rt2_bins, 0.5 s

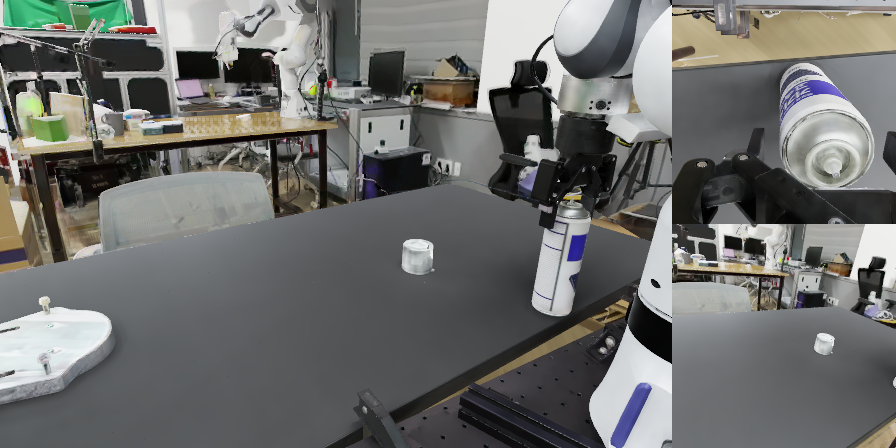R 257 -177 149, 2 0 -100, 2 100 0, 86. Camera -128 437 383, 82 -45 -35, -48 -88 0

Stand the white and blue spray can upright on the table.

0 128 128 129 128 128 128 198
